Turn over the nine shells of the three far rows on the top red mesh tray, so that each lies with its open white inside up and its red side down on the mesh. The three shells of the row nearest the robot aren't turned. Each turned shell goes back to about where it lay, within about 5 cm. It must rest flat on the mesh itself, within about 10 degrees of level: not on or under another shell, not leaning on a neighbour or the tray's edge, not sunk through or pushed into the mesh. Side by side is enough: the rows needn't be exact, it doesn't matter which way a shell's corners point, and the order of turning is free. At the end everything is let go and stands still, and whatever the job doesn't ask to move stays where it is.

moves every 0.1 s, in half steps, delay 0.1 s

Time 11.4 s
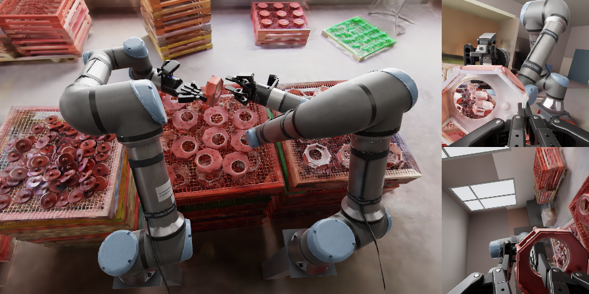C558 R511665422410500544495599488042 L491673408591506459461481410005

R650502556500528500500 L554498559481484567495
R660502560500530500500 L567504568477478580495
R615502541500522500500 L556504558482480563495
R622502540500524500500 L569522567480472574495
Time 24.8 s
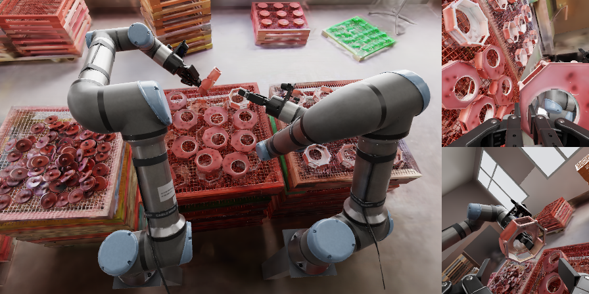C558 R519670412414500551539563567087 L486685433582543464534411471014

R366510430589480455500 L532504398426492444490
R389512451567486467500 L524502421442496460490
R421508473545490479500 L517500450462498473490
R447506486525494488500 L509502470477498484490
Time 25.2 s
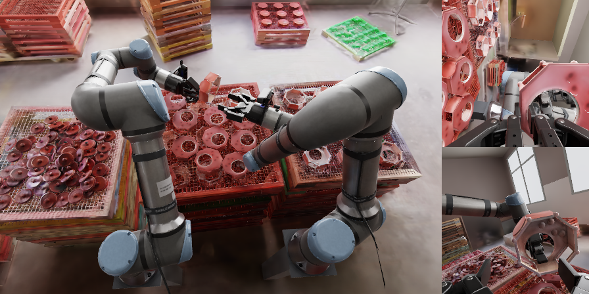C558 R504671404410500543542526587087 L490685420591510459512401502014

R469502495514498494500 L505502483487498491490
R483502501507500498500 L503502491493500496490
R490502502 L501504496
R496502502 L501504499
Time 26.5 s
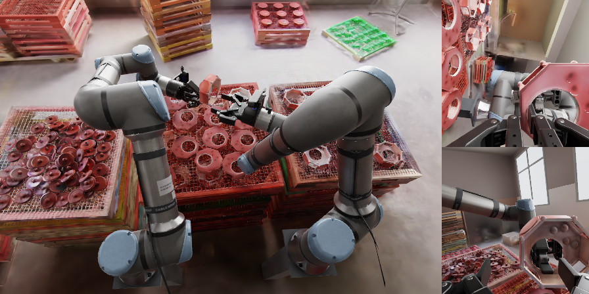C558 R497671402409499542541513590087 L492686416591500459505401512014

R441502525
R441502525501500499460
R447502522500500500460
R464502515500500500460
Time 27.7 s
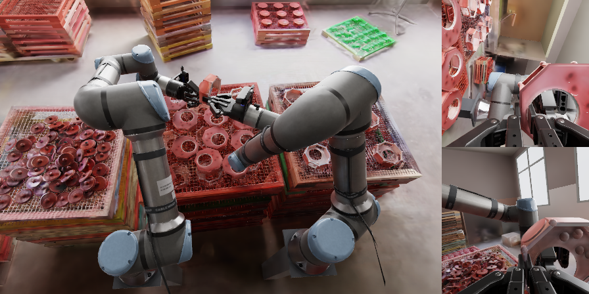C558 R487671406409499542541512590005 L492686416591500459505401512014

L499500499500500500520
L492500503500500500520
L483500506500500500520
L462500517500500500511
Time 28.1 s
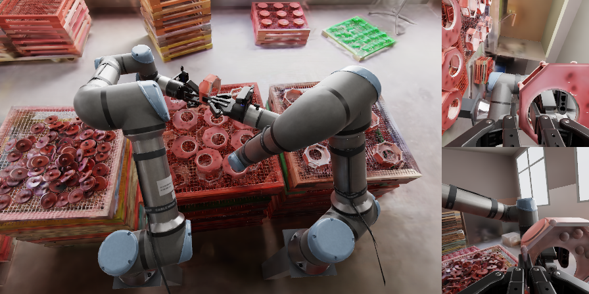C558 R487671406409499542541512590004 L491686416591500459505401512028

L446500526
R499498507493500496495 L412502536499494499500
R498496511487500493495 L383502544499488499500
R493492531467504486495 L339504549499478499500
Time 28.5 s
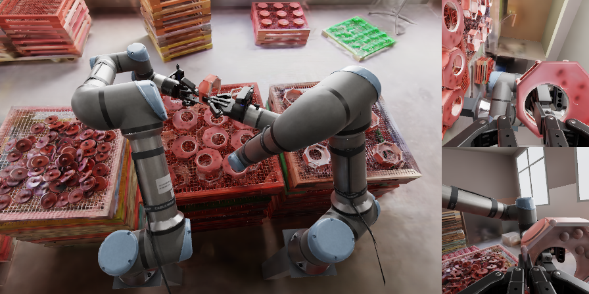C558 R487672406409500542541513590004 L487685418591500459505401512034

R489484550453506478495 L304504552499468499500
R480494580427516467495 L271504549500460500500
R472502606407524456495 L250504542500454500500
R465532634388538447495 L256502529499456501500
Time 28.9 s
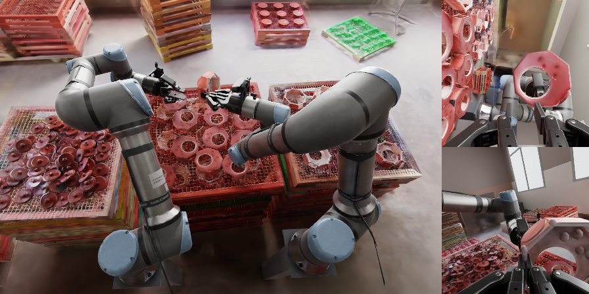C558 R485671412411516542545526585004 L463685425596500471504401512034

R460556654376550439495 L267502518497458500500
R456592673372566432495 L316504509497468500500
R453624688369580424495 L364504505500476500500
R453654700371596418495 L415504500500484500500
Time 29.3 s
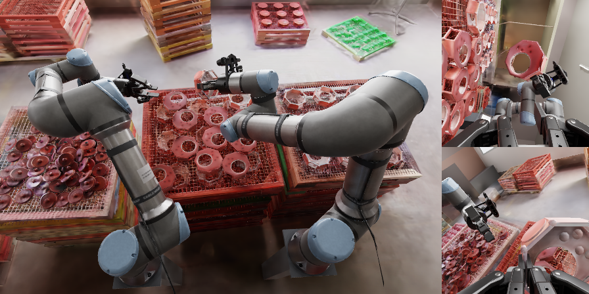C558 R480677429424552540564547561004 L436685428599500487502401513034

R456684708375608411495 L452504499499490499500
R464698699389610410495 L476504499
R474708689404610410495 L489504500
R486696659424598418495 L494502500
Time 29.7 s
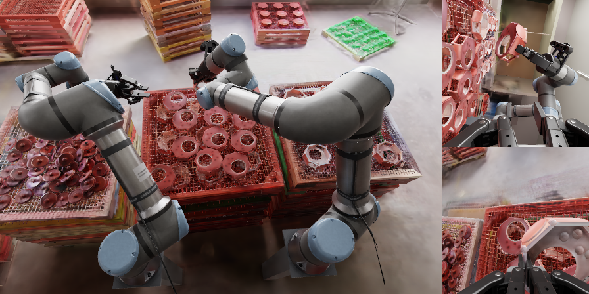C558 R474693450455584529589543515004 L428685428600500493501401513034

R494680629441584428495
R501640586460562446495
R505598551476538464495
R504558525488522481495
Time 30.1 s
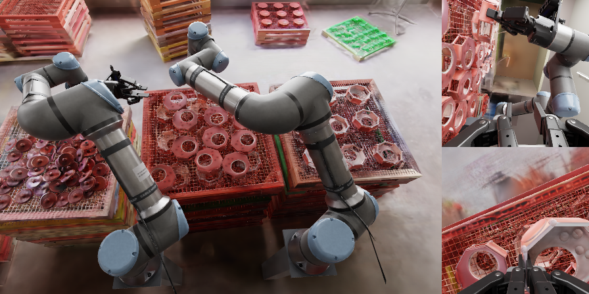C558 R472714466490599514596513474004 L427685428600500493501401513034

R502532513494510489495
R500516506497504494495
R500508503
R501504501
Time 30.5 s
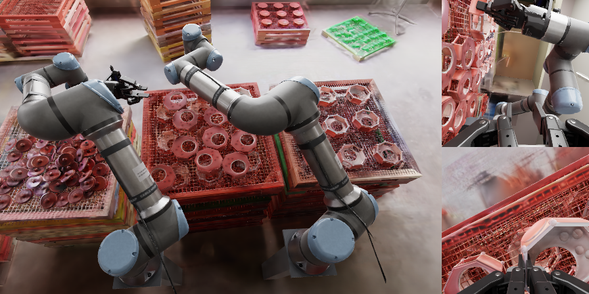C558 R473719469497599510594506468004 L427686428600499493500401514034

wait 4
R501504501
R503510500
R504524501
R506536503
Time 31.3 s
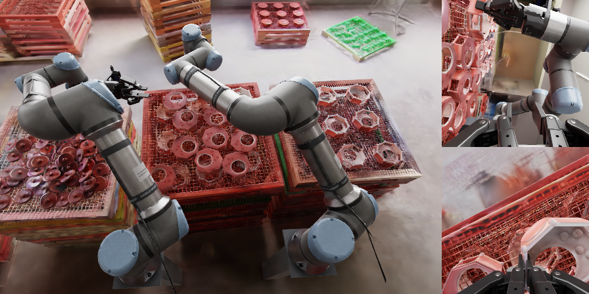C558 R473720469498599510594505468004 L428686428600499493500401514034

R506548505
R506554505
R503554506
R503552506
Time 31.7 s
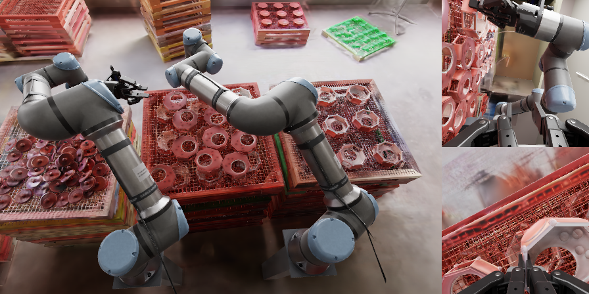C558 R473725469498599510595505468004 L428686428600499493500401514034

R502546504
R503540503
R503530503
R503522503
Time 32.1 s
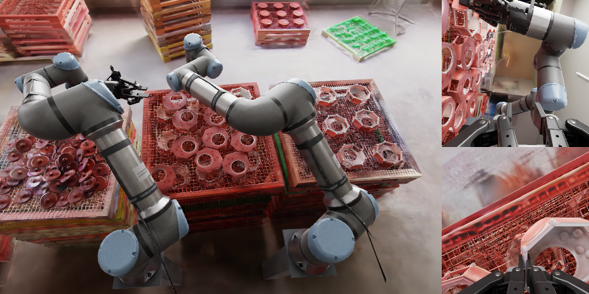C558 R473730470498599510595505468004 L428686428600499493500401514034

R501516501
R501510501
R501506501
hold
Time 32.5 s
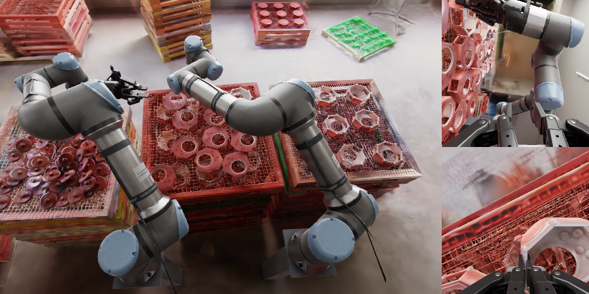C558 R474732470498599510595505468004 L428686428600499493500401514034

hold
hold
hold
R501500499500502500531
R501500499500502500531
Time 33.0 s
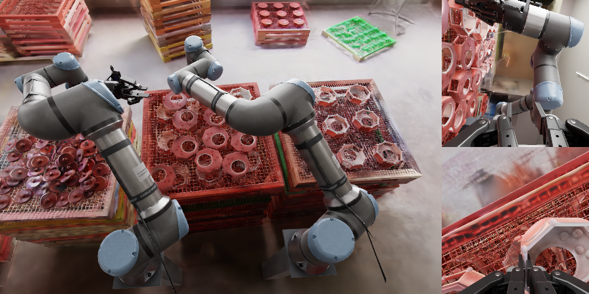C558 R474733470498599510594505468004 L428686428600499493500401514034

R500492497500502500531
R500484497500502500531
R500464497500500500521
R500446494500500500507
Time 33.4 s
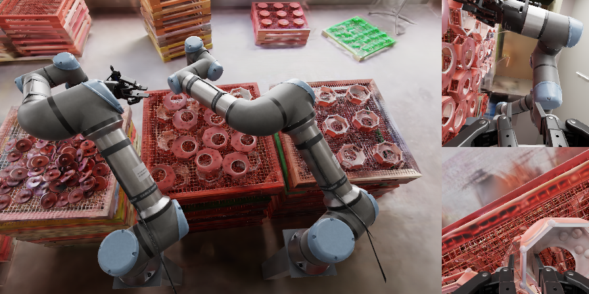C558 R474733470498600510594505467032 L428686428600499493500401514034

R493434493500496500500
R487428491500494500500
R464440480500480500500
R444452472499470501500
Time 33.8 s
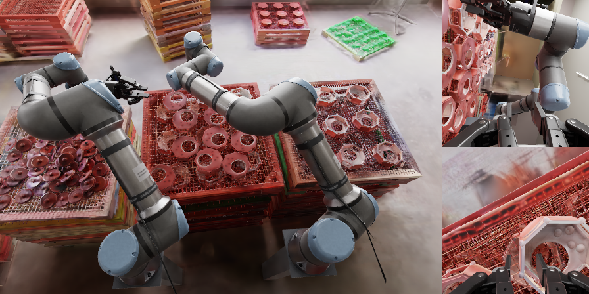C558 R474727469498600509595505468035 L428686428600499493500401514034

R422464463497458500500
R405472458497448500500
R409482459497450500500
R415492462499454499500
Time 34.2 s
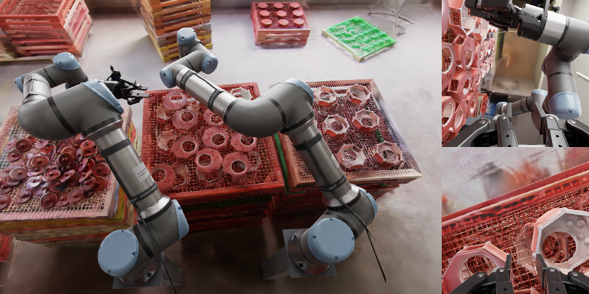C558 R466722465497600508598505483035 L428686428600499493500401514034

R438496472499466499500
R460496482499478499500
R476498488500488500500
R487498493500494500500
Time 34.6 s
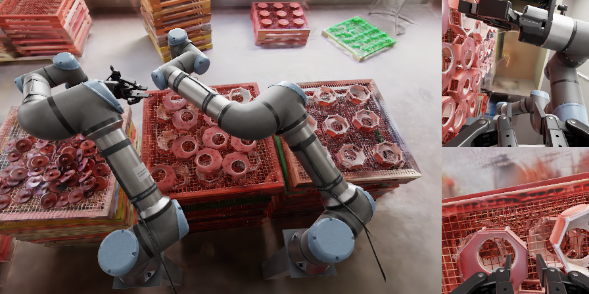C558 R458722462496600507600504498035 L428686428600499493500401514034

R493498496
R494498497
hold
hold
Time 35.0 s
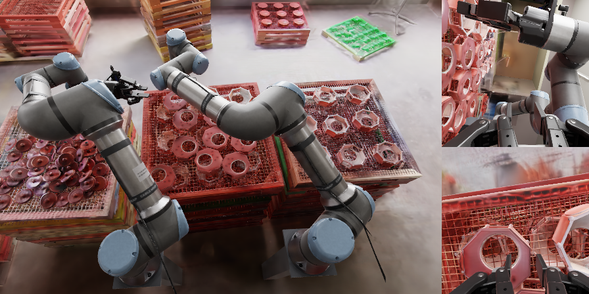C558 R457722461496600507600504500035 L428686428600499493500401514034

hold
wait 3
R503512497
R504522496
R503544494
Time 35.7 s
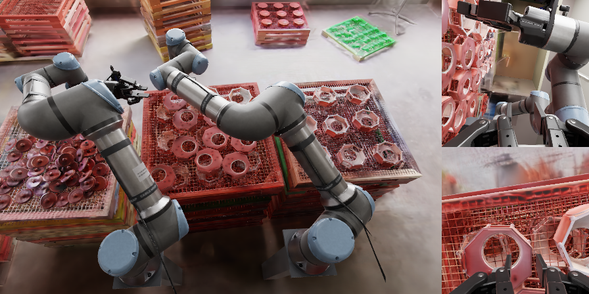C558 R456722461496600507600504500035 L428686428600499493500401514034

R503562494501500499500
R501566496
R501570499
R500558500
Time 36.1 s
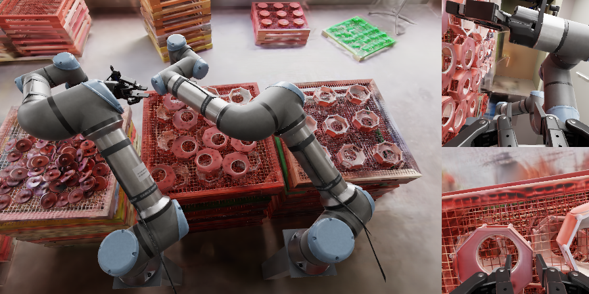C558 R457728460496600507600504500035 L428686428600499493500401514034

R501546501
R501530501
R501518501
R500510500
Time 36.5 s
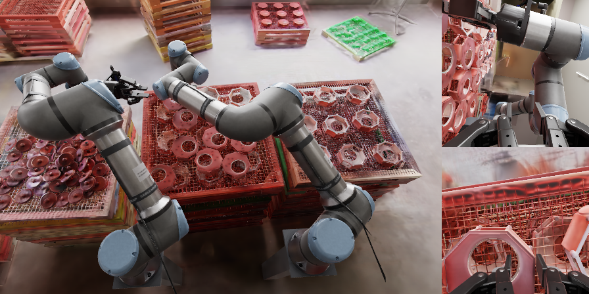C558 R457733461496600507600504500035 L428686428600499493500401514034

R500506500
hold
hold
hold
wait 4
